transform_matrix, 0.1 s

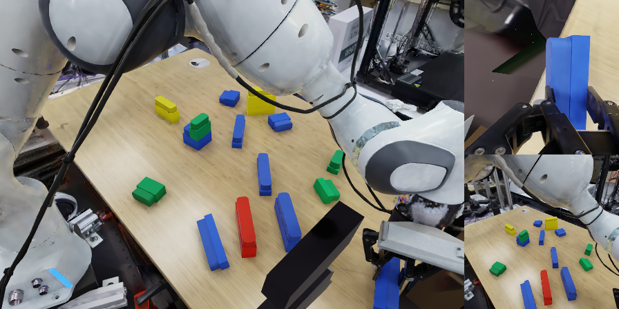R 536 -417 56, -16 -14 -98, -55 83 -2, 37. Camera 138 -487 624, 40 62 -68, 84 -54 0
matrix: -0.818 -0.551 -0.164 0.536 -0.534 0.834 -0.137 -0.417 0.213 -0.024 -0.977 0.056; gripper: 0.037

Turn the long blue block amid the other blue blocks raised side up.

matrix: -0.917 -0.383 -0.116 0.530 -0.346 0.904 -0.250 -0.407 0.200 -0.189 -0.961 0.061; gripper: 0.000
